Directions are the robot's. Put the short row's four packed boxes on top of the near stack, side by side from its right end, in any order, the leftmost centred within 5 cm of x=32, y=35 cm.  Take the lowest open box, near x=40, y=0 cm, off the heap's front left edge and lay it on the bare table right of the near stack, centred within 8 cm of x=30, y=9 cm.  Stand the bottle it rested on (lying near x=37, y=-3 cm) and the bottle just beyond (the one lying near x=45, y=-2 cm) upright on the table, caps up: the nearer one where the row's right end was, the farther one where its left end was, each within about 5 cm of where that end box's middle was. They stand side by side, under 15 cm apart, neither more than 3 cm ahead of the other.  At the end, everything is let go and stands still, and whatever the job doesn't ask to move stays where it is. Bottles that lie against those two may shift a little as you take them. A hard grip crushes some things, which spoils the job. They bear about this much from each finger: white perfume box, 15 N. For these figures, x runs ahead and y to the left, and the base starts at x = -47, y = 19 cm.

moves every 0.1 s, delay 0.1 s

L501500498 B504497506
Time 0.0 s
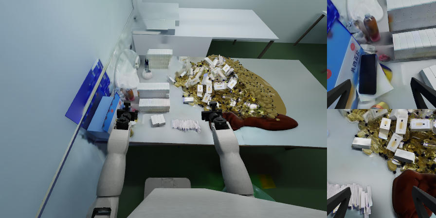C558 R586683362508562578599484502089e580650211 L438682361489561578599517500089e449650209 E500558

L501500497500501500500 B508494508
R502500500 L501500496 B512491511
L500500496500502500500 B514488513
L501499496 B516487513
L501500495500502500500 B516487513
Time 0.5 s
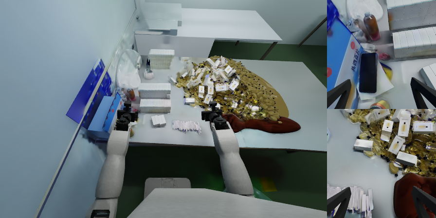C558 R580687358509562578599484502089e573654207 L433687355492562578598517497089e442653204 E500558

L501500496 B516487513
L500500496500501500500 B516487513
L500499496501501500500 B516486513
L501499496501502500500 B516486513
L501500495 B516486513
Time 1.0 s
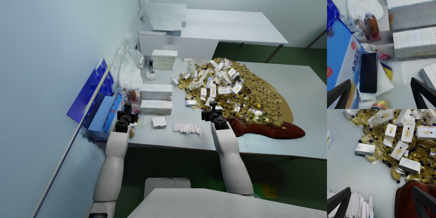C558 R588682361510562578599484501089e580648210 L442681358495562578598517492089e446647206 E500558

L501500496500502500500 B516487513
L501499496 B516487513
L500499496500501500500 B516487513
L500499496500501500500 B516487512
L501499496500502500500 B516486512
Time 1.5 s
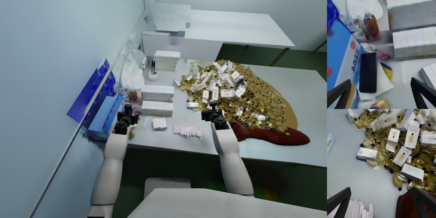C558 R585681360509562578599484502089e578647209 L440680353497562578598517490089e442646202 E500558

L501499496 B516486512
L500499496501501500500 B516486513
L500500496501501500500 B516487513
L500500495500502500500 B516487513
L500500495 B516487513
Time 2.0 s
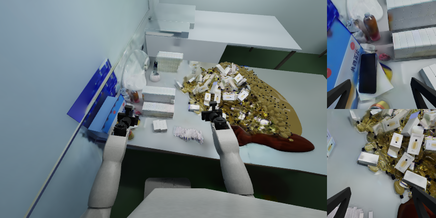C558 R587688365508562578599484502089e581655214 L443688355499562578598517487089e443653203 E500558

L500499496501501500500 B515487513
L501500496501502500500 B515486513
L501500496 B515486513
L499499496500501500500 B516486513
L500499496500501500500 B516487513
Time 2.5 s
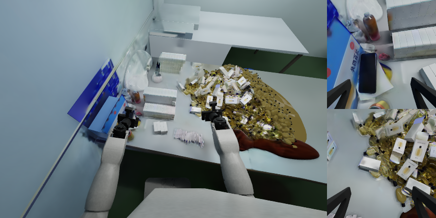C558 R586686360509562578599484501089e578652209 L443685349503562578597517482089e438650198 E500558

L500499496500502500500 B516487512
L500500496 B516487512
L500499496501501500500 B516486512
L501499496501501500500 B516486513
L500499497 B512489509
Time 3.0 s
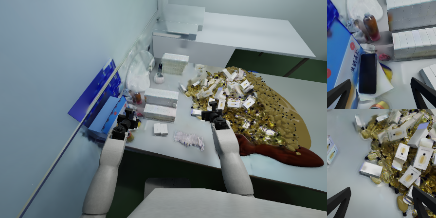C559 R587685359508562578599484502089e580651208 L445684345505562579597517481089e439648193 E500558

B508493505
L499499501 B504496502
L499499501
L498499501
hold
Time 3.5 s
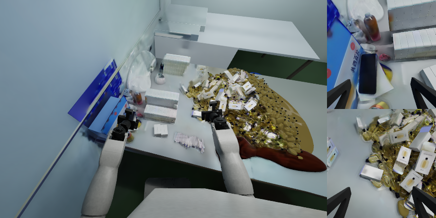C558 R584683363509562578599484502089e577649212 L442682348506562578596517479089e435646197 E500558

L502501502e499500502
L511503505500499497500e500501505
L524507508500499495500e501502510
L536511511499498493500e503503514
L544515513498496491500e504503518
L549519512497495490500e504503521
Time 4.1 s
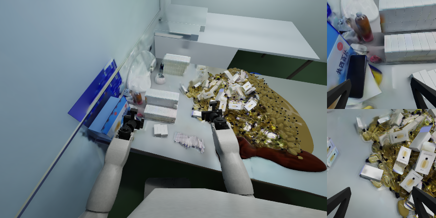C558 R584683363509562578599484502089e577649212 L453686350508562578598509482089e435647200 E500558

L553523509495494491500e504503523
L555527503492494492500e504502525
L554531497490494493500e504502526
L550533492489493495500e503501526
L545536486487494498500e503500526
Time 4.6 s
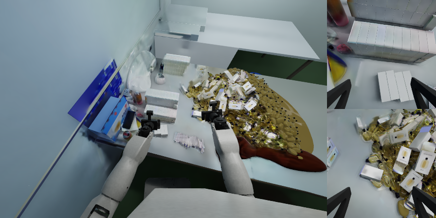C558 R584683363509562578599484502089e577649212 L481701349510571570600492494089e438648211 E500558

L540536480485495500500e503500525
L532534477485495502500e502499524
L525530476486495504500e501499522
L517526477488496505500e501499519
L511520480490498505500e501499516
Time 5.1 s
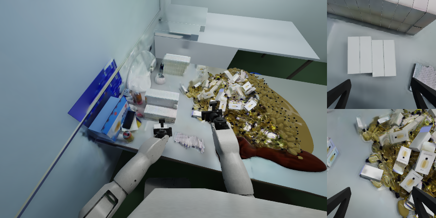C558 R584683363509562578599484502089e577649212 L500719335502587549600494505089e439648221 E500558

L506515485492498504500e500499512
L502509492495499503500e500499508
L499502500e500499505
L499499502
L499499502
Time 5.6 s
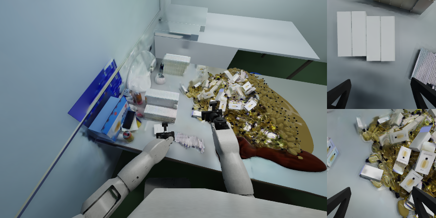C558 R584683363509562578599484502089e577649212 L503725329497592540600499508089e439647225 E500558

L499499502
L499499502
L499500501
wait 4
L500508501500500500495
L501516503500500500495
L501529505500500500494
L504537505500500500494e521503505
L503532508500499500494e523502506
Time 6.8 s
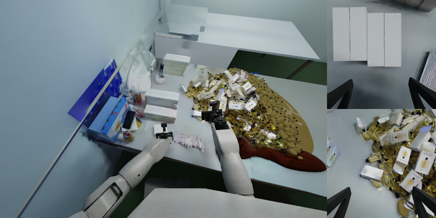C558 R584683363509562578599484502089e577649212 L501733331497592540600500508081e441647228 E500558

L505524509500499499494
L506513511
L501504518
L500499513501500500494
L502498507501500500495
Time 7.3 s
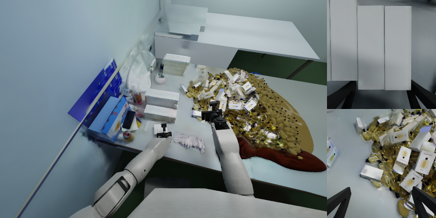C558 R584683363509562578599484502089e577649212 L501742336496592540600500508072e447647232 E500558

L502499501500500500494e507501496
L503500499500500500494e507502495
L504501497500500499495
L503501497500500500494
L500500499500500500494
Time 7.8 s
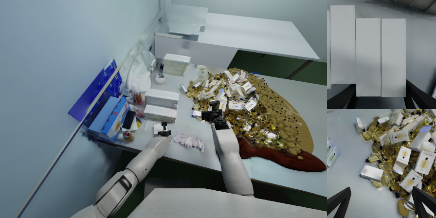C558 R584683363509562578599484502089e577649212 L502742337497591541600500508061e449648232 E500558

L501500500500500500494
L501500492500500500494
L502500485500500500494
L503501474
L504501470
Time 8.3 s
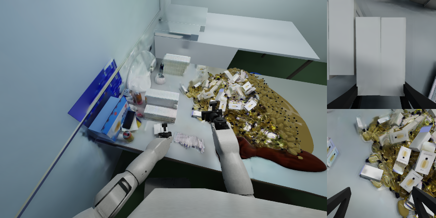C558 R584683363509562578599484502089e577649212 L503741334497591540600500508051e449648229 E500558

L503501472
L502501477e503503476
L501501487499500500519e507502483
L500502493499499500519
L502500509500500500512
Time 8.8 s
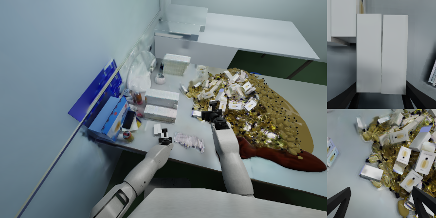C558 R584683363509562578599484502089e577649212 L503742324496591541600500509062e448649220 E500558

L499498524
L498497533
L498495536
L499496524500500499495e511499513
L500498510500500499495e510500503
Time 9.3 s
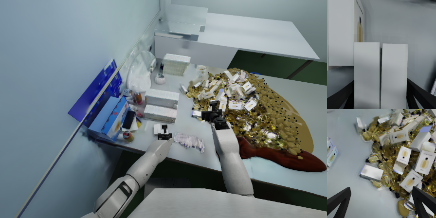C558 R584683363509562578599484502089e577649212 L502742334496591541600500509068e451649227 E500558

L502501499500500500494
L504503494499501500494
L502502497499500500494
L500500500500500500494
L501500500500500500494
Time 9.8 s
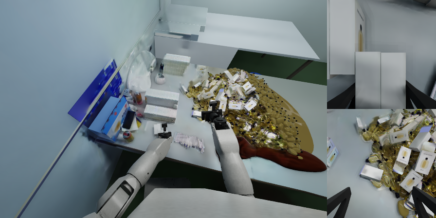C558 R584683363509562578599484502089e577649212 L502742335496591541600500509057e453649227 E500558

L501500500500500500494
L501490501500502500494
L501480500500503500500
L500461502501505500500
L498450503501506500500
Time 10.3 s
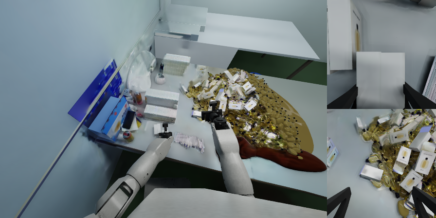C558 R584683363509562578599484502089e577649212 L504737333498592539600500505050e452649226 E500558

L498442511502508500500
L499440517502509500500
L503448530502511500500
L506456543502511500500
L505467543503508500500
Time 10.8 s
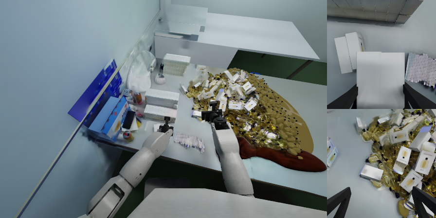C558 R584683363509562578599484502089e577649212 L505715338505593537599499488050e444648228 E500558

L503474536503505500500e487490537
L500487518502503500500e488493522
L496495507
L491499504
L497499501
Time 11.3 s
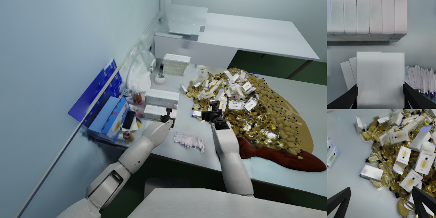C558 R584683363509562578599484502089e577649212 L507707349509592539598499481050e441645239 E500558

L499498502
L499497503
L499497503
L499497503
L500498502
L500499502
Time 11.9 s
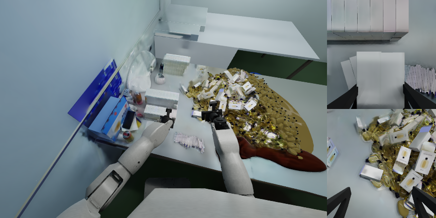C558 R584683363509562578599484502089e577649212 L507707349508592539598499481050e441645239 E500558

hold
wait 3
L503500512
L506500524
L513497547
L520494562e521478563
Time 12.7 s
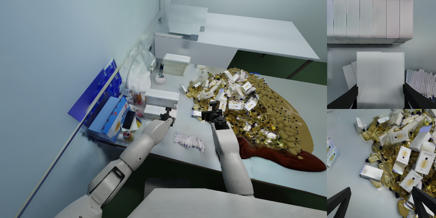C558 R584683363509562578599484502089e577649212 L507709355507592539598500481050e443643245 E500558

L522493570501500500500e525470572
L522494575e530463576
L515505562e530467563
L511514549e528470551
L507518531e522478535
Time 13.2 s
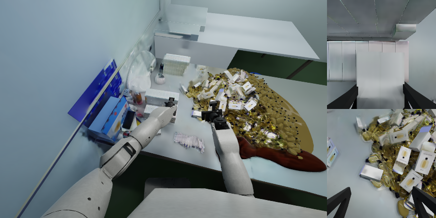C558 R584683363509562578599484502089e577649212 L513710378507592539598500481050e452635267 E500558

L503520514e516487519
L501513503499499500527
L501506501500499500527
L501500500500500500517
hold
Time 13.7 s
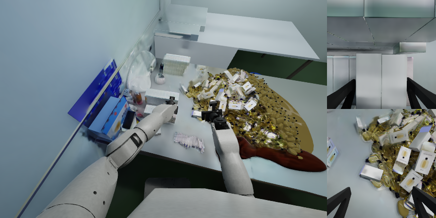C558 R584683363509562578599484502089e577649212 L515716384507592540598500482075e458630275 E500558

L500503497
L500504496
L500503497
L500502498
L500501498
hold
L500502499
hold
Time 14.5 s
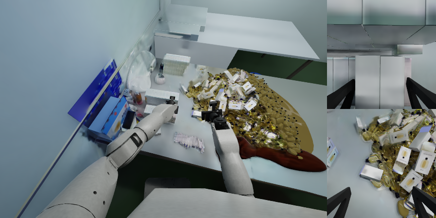C558 R584683363509562578599484502089e577649212 L515716384508591540598500482076e458630275 E500558

hold
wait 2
L499489495
L498479489
L489475472500497499500
L474481458499494500500
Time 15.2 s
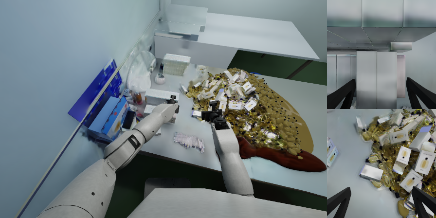C558 R584683363509562578599484502089e577649212 L516709382507591541598500482076e454632271 E500558

L462498444498492500500e451521452
L456512437498490501500e450518448
L451516439499489501500
L451514441500489501500
L457517445499489500500
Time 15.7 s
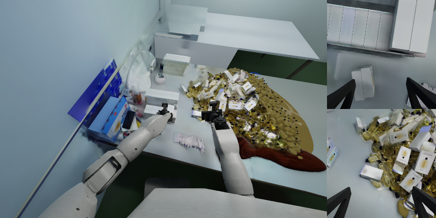C558 R584683363509562578599484502089e577649212 L499707358500591541600501498076e435640251 E500558

L461522446499490500500
L476530465499495500500
L489533484
L497518500
L501502504e506502499
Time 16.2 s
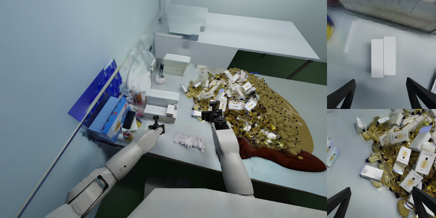C558 R584683363509562578599484502089e577649212 L486720340496592539600501508076e426642235 E500558

L502496505e505502499
L501498501
L501501498
L501502497
hold
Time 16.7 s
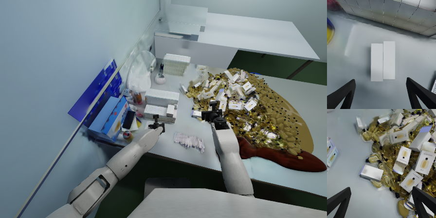C558 R584683363509562578599484502089e577649212 L486719343496591540600501509076e428643235 E500558

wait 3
L501508506
L501516512
L500529519
L501533525
L500533519e523501517
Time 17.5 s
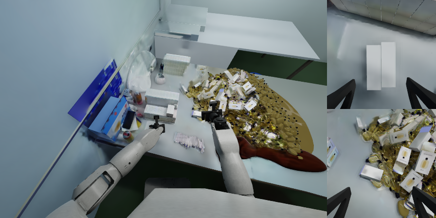C558 R584683363509562578599484502089e577649212 L487728346497592539600500508076e431643238 E500558

L501529511e521502510
L502526503
L501525500
L500514501500500500495
L499503504501499500495
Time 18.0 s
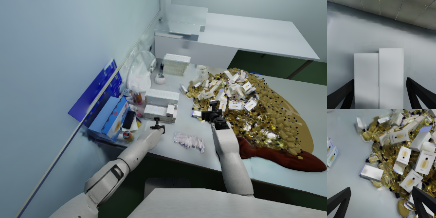C558 R584683363509562578599484502089e577649212 L487742348497592539600500508075e439643243 E500558

L501497505501500500494
L500497504501500500494
L499497503501500500494
L500498502501500500494
L499499501500500500494
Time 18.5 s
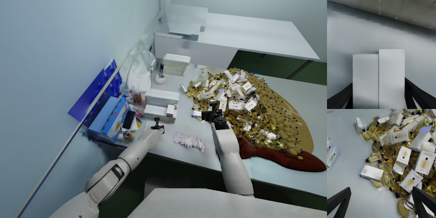C558 R584683363509562578599484502089e577649212 L487742349497592540600500508063e440643244 E500558

L499500501500500500494
L499500501500500500494
L500499501500500500494
L501487501500501500494
L500476501500503500494
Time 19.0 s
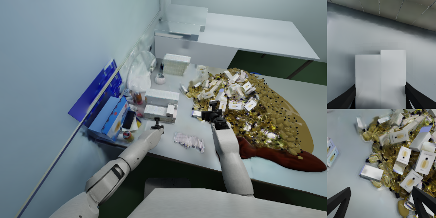C558 R584683363509562578599484502089e577649212 L487742349497592540600500508053e439643243 E500558

L499456502501506500500
L497442503501508500500
L498435507501511500500
L499435511501513500500
L501449515502512500500
